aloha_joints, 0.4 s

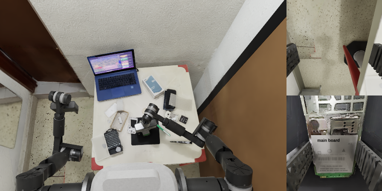R joints -55 89 33 -87 30 104 47, 373 -62 23, 2 2 -100, 23 -97 -1, 50. L joints -111 -90 102 -110 -4 130 -16, 484 440 134, 1 1 -100, 3 -100 -1, 80. Camera 60 -32 1358, 39 -2 -92, -4 -100 0
[-1.939, -1.576, 1.782, -1.913, -0.073, 2.262, -0.275, 1.00, -0.966, 1.549, 0.575, -1.527, 0.518, 1.809, 0.814, 0.62]

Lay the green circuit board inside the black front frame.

[-1.939, -1.576, 1.782, -1.913, -0.073, 2.262, -0.275, 1.00, -0.966, 1.549, 0.574, -1.526, 0.518, 1.809, 0.815, 0.78]
